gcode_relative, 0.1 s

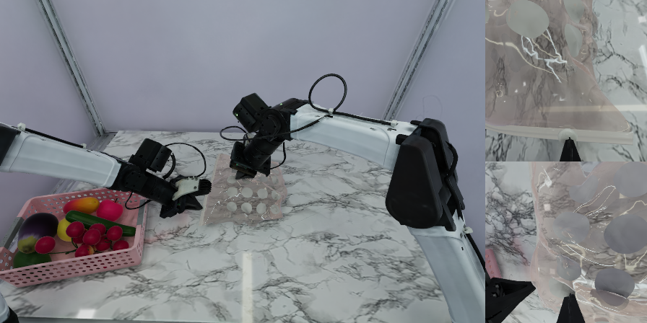R 386 8 120, 21 41 -89, -2 -90 -43, 0. L 332 118 47, 14 -69 -71, -98 -1 -19, 0. Camera -89 2 574, 76 -1 -65, 0 -100 2

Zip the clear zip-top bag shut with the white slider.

T2 G91 G1 X6.4 Y-0.8 Z0.3 A0.3 B0.1 C0.0 S0.0
